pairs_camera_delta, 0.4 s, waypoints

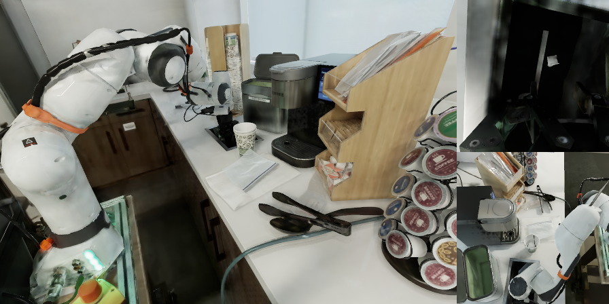R -4 -57 1146, 9 87 49, 81 -35 47, 50. Camera 762, -10 -87 -49

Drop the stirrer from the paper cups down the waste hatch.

position x=-5 y=-39 z=-22 rotation rx=+0.1 ry=+0.0 rz=-0.3 grip=-1
